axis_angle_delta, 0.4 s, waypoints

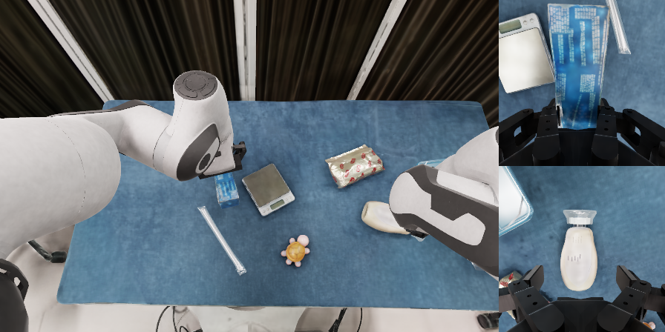R 372 -400 130, 0 0 -100, -93 36 0, 85. L 502 42 109, 0 -3 -100, -22 98 -3, 35. Camera 179 -34 851, 40 1 -92, -2 -100 -2

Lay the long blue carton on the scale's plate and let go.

right rotation: 0.78 -0.57 -0.26 0.1; gripper: 8.5
left position: -1.7 -10.4 -1.9; rotation: 0.88 0.01 0.48 1.7; gripper: 0.0
